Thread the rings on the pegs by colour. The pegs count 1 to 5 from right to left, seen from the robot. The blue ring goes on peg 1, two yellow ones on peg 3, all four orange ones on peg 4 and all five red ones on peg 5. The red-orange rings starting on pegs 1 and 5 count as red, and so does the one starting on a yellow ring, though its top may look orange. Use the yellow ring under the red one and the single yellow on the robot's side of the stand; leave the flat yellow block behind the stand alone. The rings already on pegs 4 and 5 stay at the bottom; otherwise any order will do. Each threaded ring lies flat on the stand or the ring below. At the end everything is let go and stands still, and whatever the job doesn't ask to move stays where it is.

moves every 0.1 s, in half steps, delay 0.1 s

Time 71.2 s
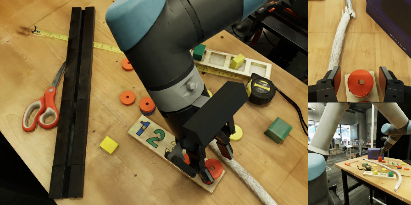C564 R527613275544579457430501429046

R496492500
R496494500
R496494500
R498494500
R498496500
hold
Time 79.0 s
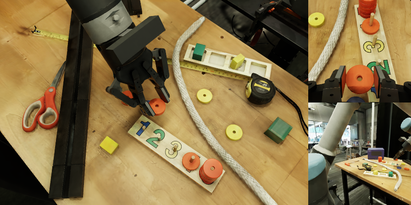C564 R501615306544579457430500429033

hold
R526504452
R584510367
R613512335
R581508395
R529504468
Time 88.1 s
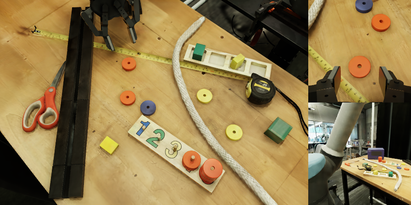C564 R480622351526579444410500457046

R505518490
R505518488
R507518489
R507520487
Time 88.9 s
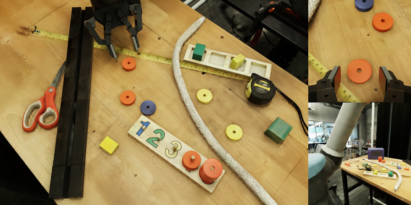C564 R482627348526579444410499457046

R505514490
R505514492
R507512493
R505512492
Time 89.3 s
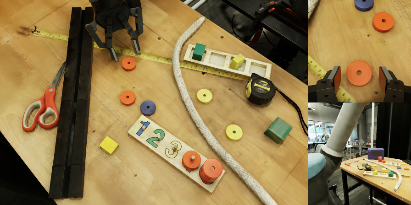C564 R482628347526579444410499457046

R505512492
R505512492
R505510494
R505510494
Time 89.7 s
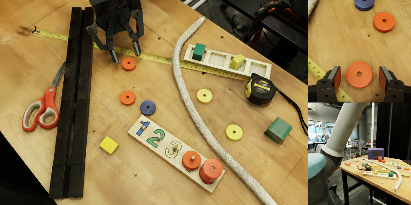C564 R482629346526579444410499457046

R505510494
R505510492
R505510492
R505512494
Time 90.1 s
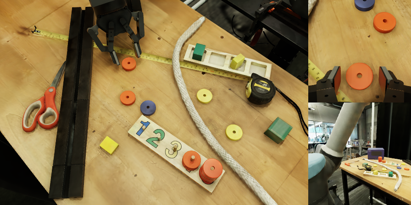C564 R483630345526579444410499457046

R505512494
R505510494
R505510492
R505510494
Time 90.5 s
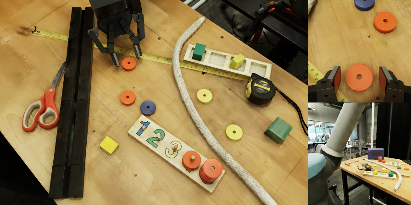C564 R483631345526579444410499457046

R502508496
R502506498
R502506496
R502504498
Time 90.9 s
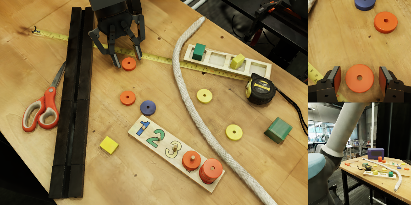C564 R483631345526579444410500457046

hold
hold
hold
R500500500500500500474
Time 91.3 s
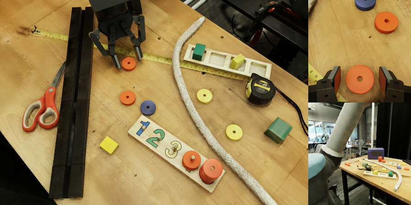C564 R483632344526579444410500457046

R500500500500500500474
R500500500500500500477
R500498500500500500487
R500498500500500500487
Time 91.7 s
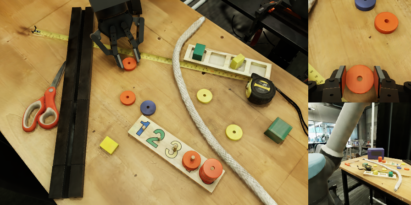C564 R483632344527579444410500457033

R500498500500500500487
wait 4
R500494502
R500490502
R498484500
R498480500
R496466500
R498458502
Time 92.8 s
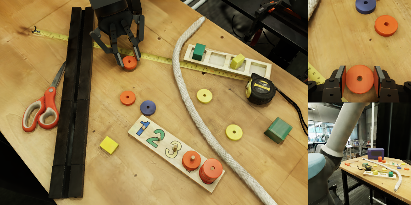C564 R484629344527579444410500457033

R510448479502484502490
R524446454502470502490
R532442436500458502490
R532442436500460502490
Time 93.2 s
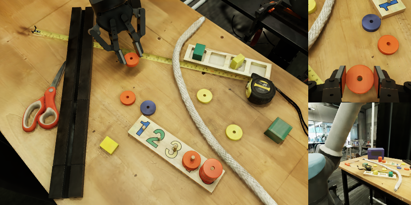C564 R487621340533579448415501447033

R520462460500474502490
R508484483500490500490
hold
hold
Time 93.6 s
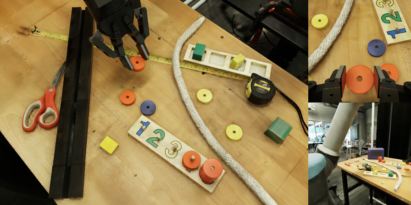C564 R490615333540579453424501435033

hold
hold
R507502468500498502490
R535506395502494502490
R581510304502490502490
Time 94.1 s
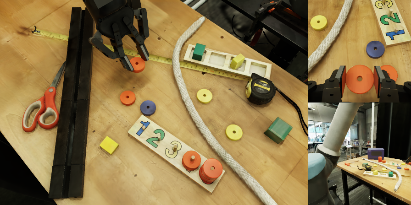C564 R491615330540579454424500435033

R624510254500488500490
R641510265498488498490
R615508335498490496490
R561508423
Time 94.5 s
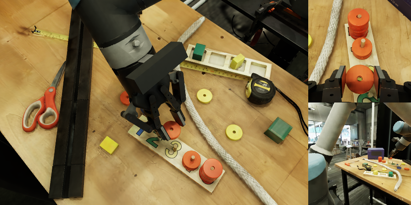C564 R511616290543579456429499429033

R520506482
R502504500
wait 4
R506504495
R517508483
R522510480
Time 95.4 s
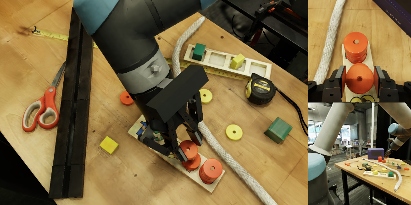C564 R516617283544579457430500428033

R515506487
R506502497
hold
hold
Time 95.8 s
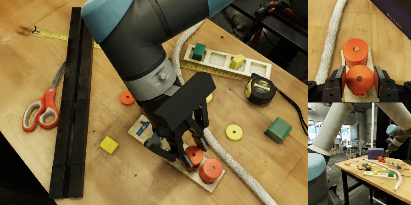C564 R519618281544579457430500428033

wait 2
R500500498
R500502500
R500502500
R498504500
R498504500
R498504500
R498504500
R498504500
R498504500
R500504500
R500504500
hold
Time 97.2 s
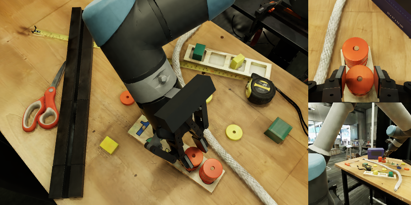C564 R518619281544579457430500428033

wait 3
R500504500
R500506500
R500508500
R500508500
R500508500
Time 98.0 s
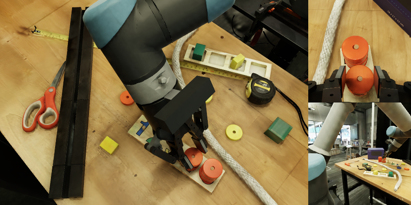C564 R518620281544579457430500428033

R500506500
R502506502
R502506502
R500506500
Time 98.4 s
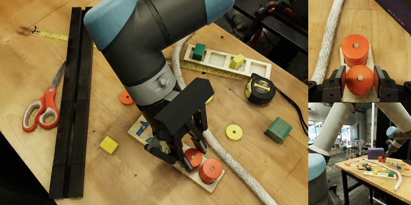C564 R519622281544579457430500428033

R500506500
R500506500
R500506500
R498506500
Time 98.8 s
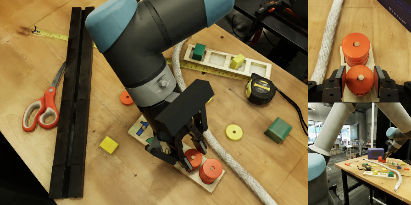C564 R519623281544579457430500428033

R500506500
hold
hold
hold
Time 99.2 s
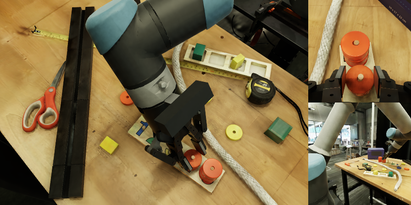C564 R518623281544579457430500428033

hold
R500500500500500500514
R500500500500500500513
R500498500500500500513
hold
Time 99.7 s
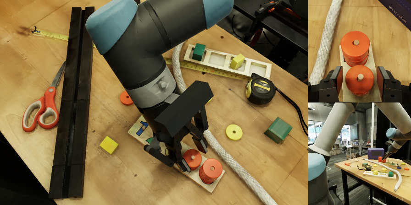C564 R519623281544579457430500428044

R500486500
R500476500
R498462500
R498454500
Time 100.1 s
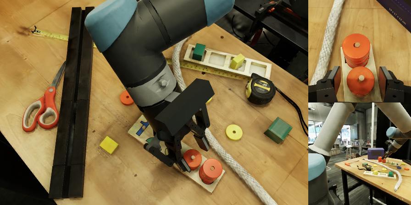C564 R519621282545579457430501428046

R496464500
R498478500
R496492500
R496492500
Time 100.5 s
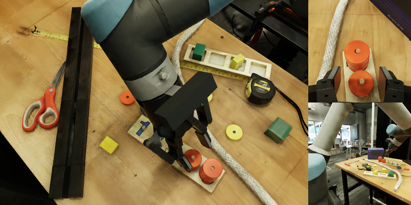C564 R519617282545579457430501428046

R496492500
R496492500
R498494500
R498496500
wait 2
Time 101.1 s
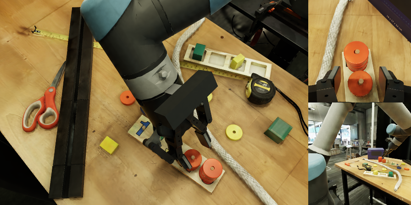C564 R519616281544579457430500428046

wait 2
R472504522
R403514578502502502500
R330526654
R295534711
R369524649
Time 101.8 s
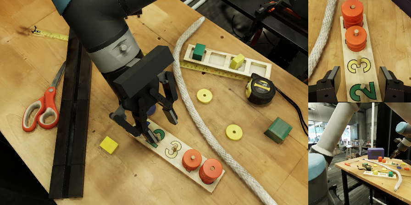C564 R499618299543580457430500429046

R398522638
R435518601498498498500
R447516584
R488510523
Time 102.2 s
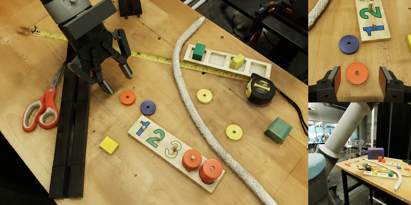C564 R479621324543579457430499429046

R502508500
R502508500
R502506500
R502506500
R502506500
R502504500
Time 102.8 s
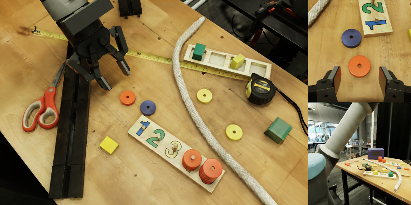C564 R479622325544579457430499428046

hold
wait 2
R504510496
R509516493
R509516491
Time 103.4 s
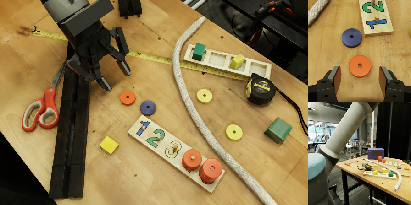C564 R479623325544579457430500428046

R509514491
R507514491
R509516491
R509514491
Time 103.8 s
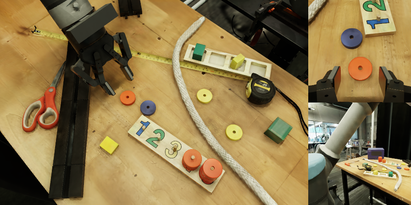C564 R480626324544579457430500428046

R509512491
R507510491
R507510491
R507510493
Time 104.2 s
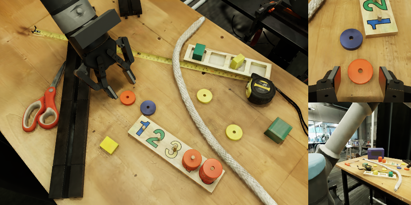C564 R482628323544579457430500428046

R507508493
R505508494
R505506494
R505506494
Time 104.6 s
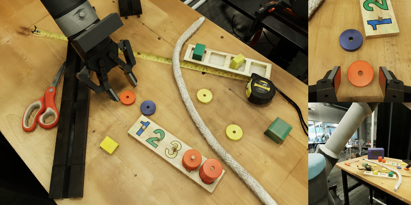C564 R482629322544579457430500428046

R505506494
R505506494
R505504494
R505504494
